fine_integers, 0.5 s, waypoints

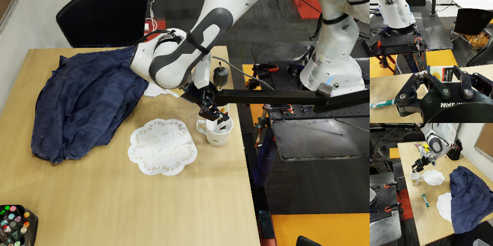R 369 161 160, -80 13 -59, 15 99 2, 65. Camera 543 844 951, -4 -63 -78, -100 6 0
36898,16076,15979,-1546,-21958,-1002,6506

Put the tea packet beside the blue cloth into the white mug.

37345,15823,12535,-1695,-21924,-799,2489
